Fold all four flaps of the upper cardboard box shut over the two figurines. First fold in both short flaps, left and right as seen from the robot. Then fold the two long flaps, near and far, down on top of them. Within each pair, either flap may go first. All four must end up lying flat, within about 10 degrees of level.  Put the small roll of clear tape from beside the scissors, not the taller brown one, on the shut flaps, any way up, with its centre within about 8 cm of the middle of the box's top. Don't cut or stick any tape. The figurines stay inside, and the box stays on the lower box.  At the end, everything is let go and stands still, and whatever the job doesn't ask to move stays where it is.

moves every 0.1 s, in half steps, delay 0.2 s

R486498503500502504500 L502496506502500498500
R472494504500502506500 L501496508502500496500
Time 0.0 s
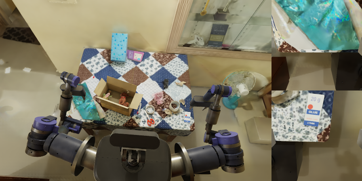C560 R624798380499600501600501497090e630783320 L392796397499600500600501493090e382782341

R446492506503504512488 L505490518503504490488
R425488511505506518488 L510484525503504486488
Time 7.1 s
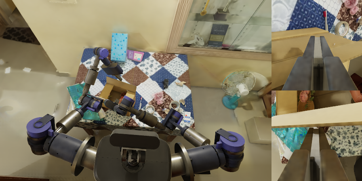C560 R461786384469581550581550470000e561764334 L474784431547587484581451470000e418756370

R522508557 L476524435
R519524551e528500524 L483534449
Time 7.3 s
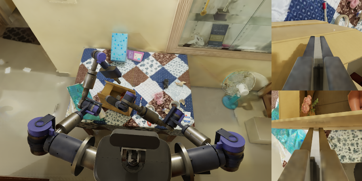C560 R463784391469581550581550470000e563763337 L472784424547587484581450470000e416762366

R517536545e529504518 L487538463
R512538531 L490534477
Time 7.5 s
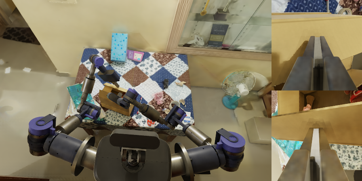C560 R465787397469581550581550470000e565763339 L470788418547587484581450470000e415767361

R509534519 L495530488
R505524510 L498522494e482510493
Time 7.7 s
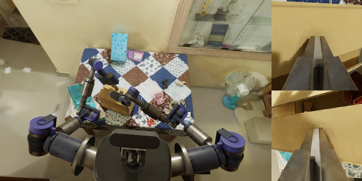C560 R466790401469580551581550470000e568763341 L469792415547587483581450470000e414770358

R502514504 L500514496e482504499
R500506500 L500506498
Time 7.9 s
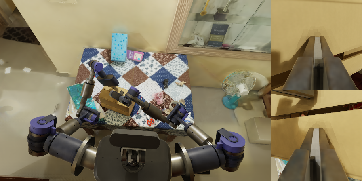C560 R467793402469580551581550469000e568764340 L469794414547587483581450470000e412771357

hold
hold
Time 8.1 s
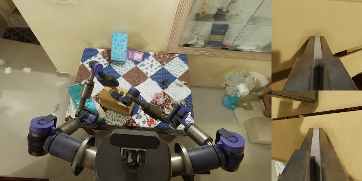C560 R467794402469580551581550470000e569764340 L469795414547587483581450470000e411771356

hold
R506488500 L494488500
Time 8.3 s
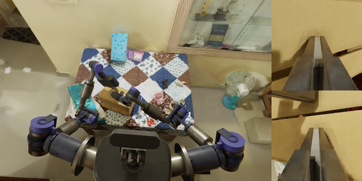C560 R467794402469581551581550470000e569764340 L469795414547587483581450470000e411771356

R510478499502500500500 L488476501
R534466498504498498500 L468464498
R558458498504496496500 L450452497
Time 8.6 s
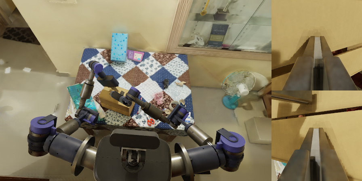C560 R468792401469580551581550470000e570764341 L468793414547587483581450470000e410771357

R586466504503494492514 L431456493
R609476505505490490505 L417462486
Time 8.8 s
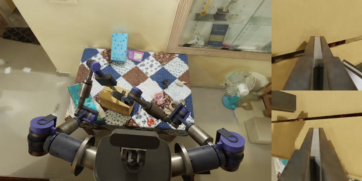C560 R474787401470580552582549472000e574765343 L462788413546587483581450470000e409770359

R619492506507488487500 L408474480502496506500
R621504504507488485500 L406482478507492510500
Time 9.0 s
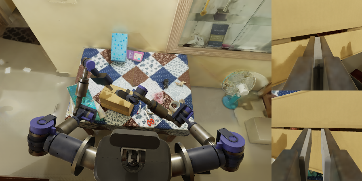C560 R485784402471580552585547477005e581766345 L453783412547587483581450470000e405770359

R618516502509486483507e590530490 L406490478509490511500
R618526502509484481507e595532482 L404496476511490513500
